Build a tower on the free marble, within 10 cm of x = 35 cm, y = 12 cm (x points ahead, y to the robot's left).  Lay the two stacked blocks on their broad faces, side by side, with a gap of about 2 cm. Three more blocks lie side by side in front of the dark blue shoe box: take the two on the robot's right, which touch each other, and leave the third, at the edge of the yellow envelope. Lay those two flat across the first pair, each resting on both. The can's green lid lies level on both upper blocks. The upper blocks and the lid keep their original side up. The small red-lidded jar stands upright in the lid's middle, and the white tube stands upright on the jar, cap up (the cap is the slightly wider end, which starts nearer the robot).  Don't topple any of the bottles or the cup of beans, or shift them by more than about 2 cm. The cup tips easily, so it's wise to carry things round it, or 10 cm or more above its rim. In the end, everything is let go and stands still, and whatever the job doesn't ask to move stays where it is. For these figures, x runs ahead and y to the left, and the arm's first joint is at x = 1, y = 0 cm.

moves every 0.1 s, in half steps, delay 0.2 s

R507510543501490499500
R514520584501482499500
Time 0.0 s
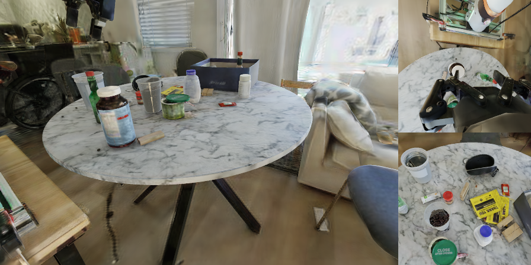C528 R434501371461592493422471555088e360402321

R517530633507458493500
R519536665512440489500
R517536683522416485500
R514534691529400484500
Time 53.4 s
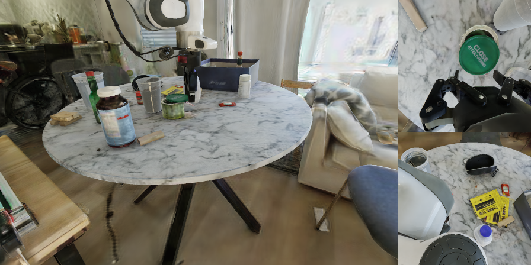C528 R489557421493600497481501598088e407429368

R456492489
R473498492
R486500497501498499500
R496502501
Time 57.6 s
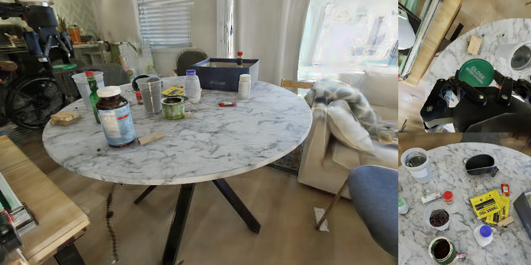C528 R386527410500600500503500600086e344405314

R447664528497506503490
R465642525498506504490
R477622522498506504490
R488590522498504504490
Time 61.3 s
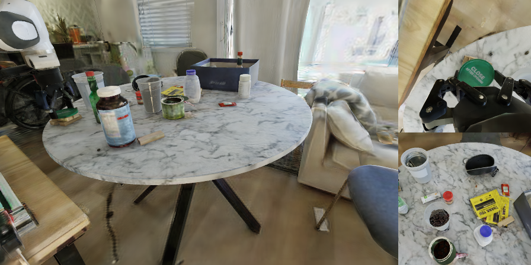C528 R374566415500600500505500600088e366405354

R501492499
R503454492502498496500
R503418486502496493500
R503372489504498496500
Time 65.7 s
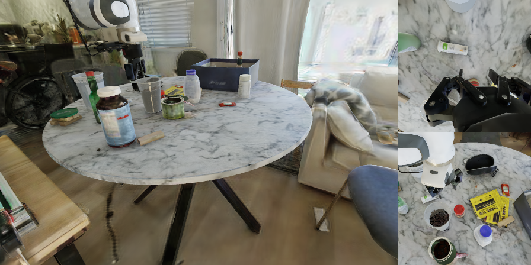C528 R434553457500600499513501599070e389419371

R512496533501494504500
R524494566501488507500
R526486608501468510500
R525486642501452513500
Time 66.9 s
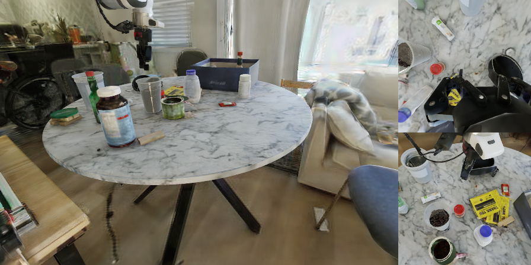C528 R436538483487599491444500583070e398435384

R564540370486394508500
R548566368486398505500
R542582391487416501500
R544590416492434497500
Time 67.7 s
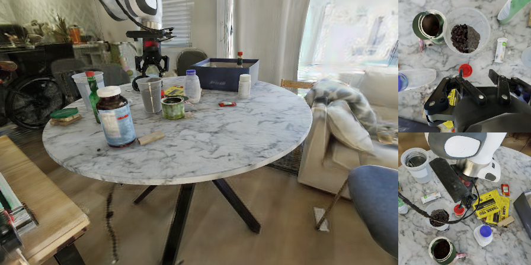C528 R449548456494595468401499514070e404436379

R535518511
R527514508503500494500
R525514506
R525514506
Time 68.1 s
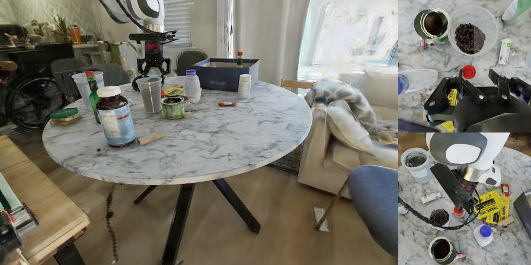C528 R451550455494595468401498513070e405436379

R525514506
R525514506
R527514505
R527516505
R521514505
R515512505
R511508506
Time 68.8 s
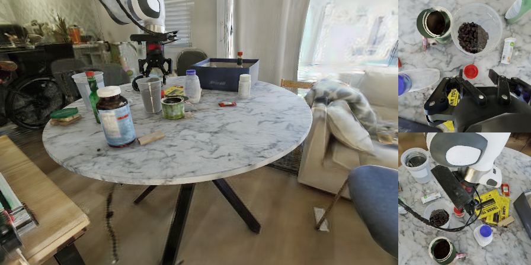C528 R453551455496595469401500513070e405437379

R510504507
R508504506
R508504506
R507504504
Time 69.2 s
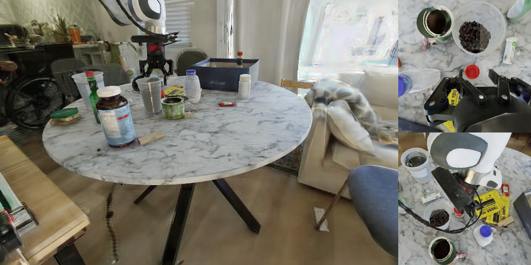C528 R453552455496595469401500513070e405437379

R504504504
R503502503
hold
hold
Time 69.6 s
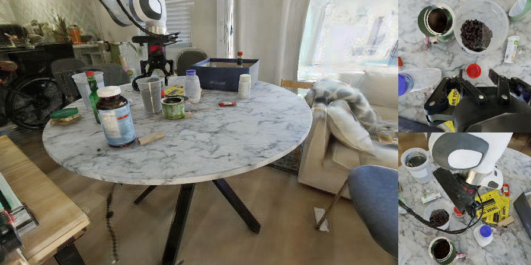C528 R454552456497595469401501513070e406438380

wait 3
R499524496
R500548492500502497500
R500556492
R499556490
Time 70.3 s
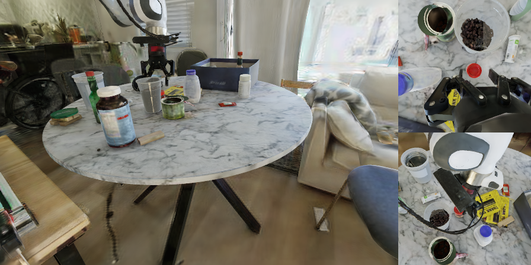C528 R455552456497595469401501513070e406438380

R496538490499498501500
R495522491
R496510493
R499504493
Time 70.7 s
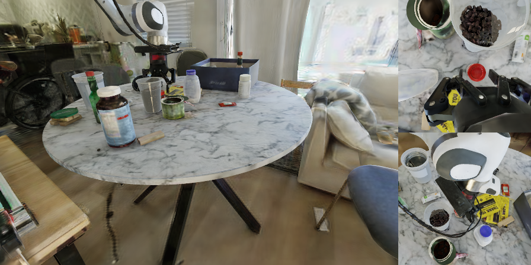C528 R455561456496595469401501514070e408442381

R499502493
R499502493
R499502493
R499502493
R499502493
R499502493
R497500494500498500460
R496498496500498500460
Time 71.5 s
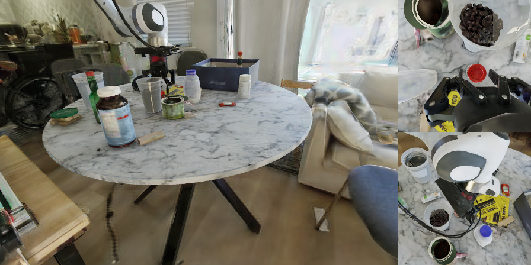C528 R455562456496595469401501514070e408442381

R497496497500498500462
R497494497500498500472
R497492497500500500481
R497492497500500500485
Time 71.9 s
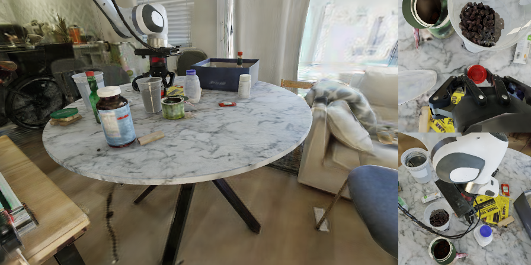C528 R455563455496595469401501514047e408442381

R497494497500500500485
R499494499500500500485
hold
hold
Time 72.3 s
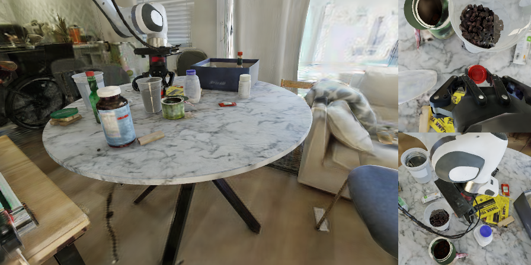C528 R455562455497595469401501513045e408442381

hold
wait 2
R480462497
R463422491499502501490
R435398484
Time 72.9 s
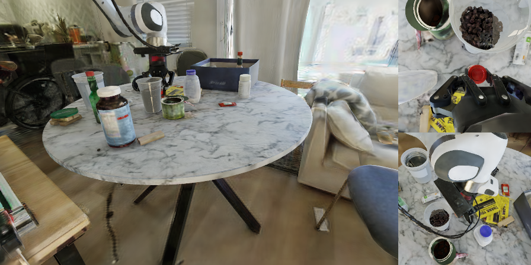C528 R455561455497595469401501513045e407440381

R413386475
R390398466499504501490
R379414458499504499490
R371428440499502499490
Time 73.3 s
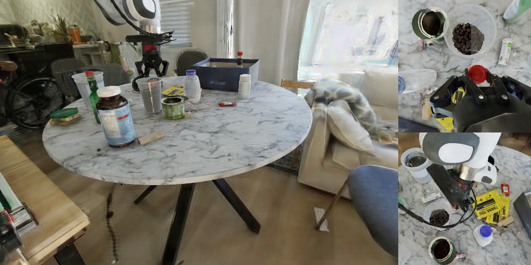C528 R448549455497595470401501512045e402432377

R367434428
R362440408501496499490
R360444393503492497490
R353458381504490496490
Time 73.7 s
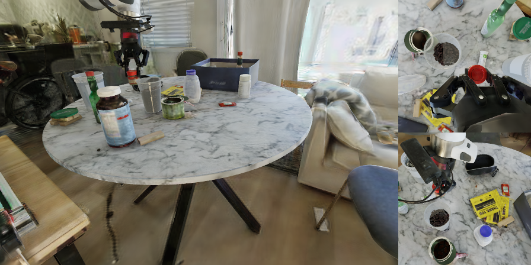C528 R429538448497595469401500511045e391419369

R349468373504490496490
R347490375503492494490
R350504380504496493490
R357526399503498494490
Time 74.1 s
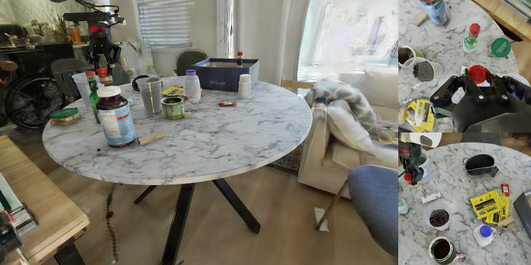C528 R407533433497595470400500507045e375408357

R363542415
R387558442503502497490
R405568464501502499490
R435566487
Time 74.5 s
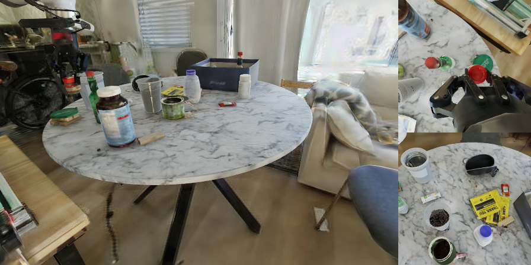C528 R385539417498595470400500506045e360403346

R456562503500500500490
R477546516
R490532524499498499490
R495512524
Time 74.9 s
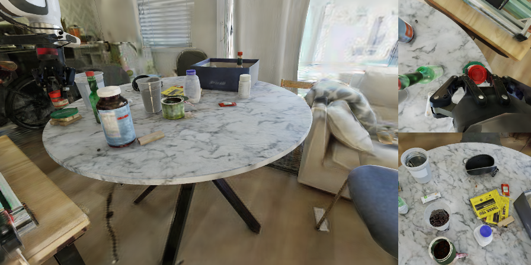C528 R376548411499595470400501506045e358403346

R497496523497496500490
R497492525
R497490525
R497490525
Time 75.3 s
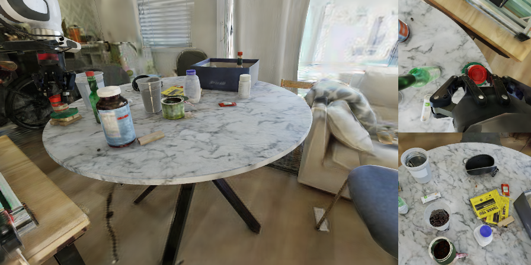C528 R376551410499595469400500506045e360404348

R497490525
R497490525
R497490525
R497502523
R498516516497500500490
R498522507
R498522504
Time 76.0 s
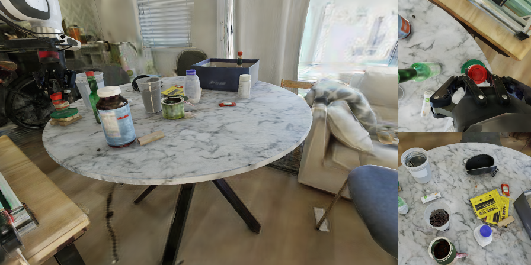C528 R376550413500595470400501504045e361404349

R500516503
R500508506
R503506506
R503504506
